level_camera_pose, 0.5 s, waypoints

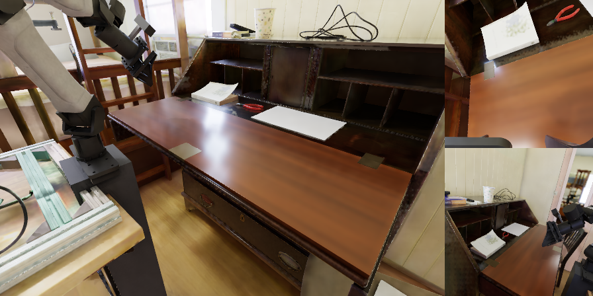R -270 150 775, 46 66 59, 53 33 -78, 74. Camera 303, -1 49 87, 100 2 0
R432538444546566559553533422074

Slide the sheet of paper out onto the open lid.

R480539435546575547557516419074
